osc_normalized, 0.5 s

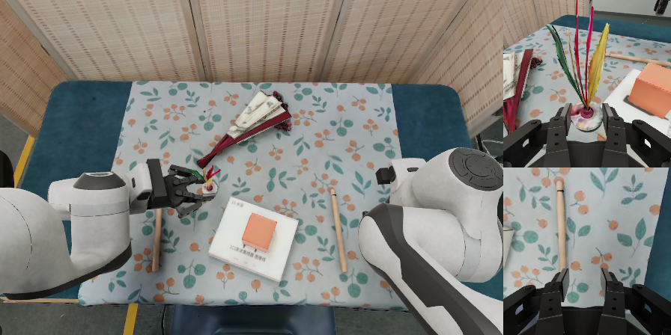R 368 -287 170, -1 0 -100, 7 -100 0, 38. L 459 131 136, 27 -82 -51, -94 -33 2, 36. Camera 205 1 864, 40 2 -92, 2 -100 -1

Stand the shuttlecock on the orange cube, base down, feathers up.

[0.000, 0.000, 0.000, 0.000, 0.000, 0.000, 0.12, -0.235, -0.217, 0.079, 0.000, -0.006, -0.158, 0.99]
